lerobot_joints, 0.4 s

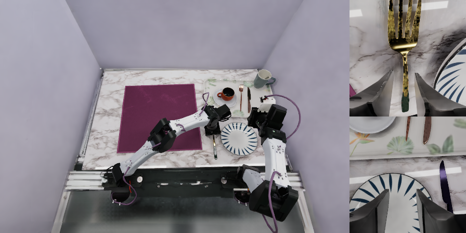R joints -20 54 40 -21 -13 -10, 284 -367 159, 82 -4 -57, -5 -100 0, 36. L joints -61 148 134 -61 -1 -63, 247 -184 20, 16 -23 -96, 2 -97 24, 28. Camera -158 32 947, 49 0 -87, 1 -100 0
{"right_j1.pos": -19.8, "right_j2.pos": 54.3, "right_j3.pos": 40.0, "right_j4.pos": -21.1, "right_j5.pos": -13.3, "right_j6.pos": -9.6, "right_grip.pos": 42, "left_j1.pos": -61.1, "left_j2.pos": 147.6, "left_j3.pos": 134.0, "left_j4.pos": -60.7, "left_j5.pos": -1.4, "left_j6.pos": -62.7, "left_grip.pos": 33}

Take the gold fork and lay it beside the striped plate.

{"right_j1.pos": -19.8, "right_j2.pos": 54.3, "right_j3.pos": 40.0, "right_j4.pos": -21.1, "right_j5.pos": -13.3, "right_j6.pos": -9.6, "right_grip.pos": 43, "left_j1.pos": -61.1, "left_j2.pos": 147.8, "left_j3.pos": 134.5, "left_j4.pos": -60.0, "left_j5.pos": -2.1, "left_j6.pos": -62.6, "left_grip.pos": 33}
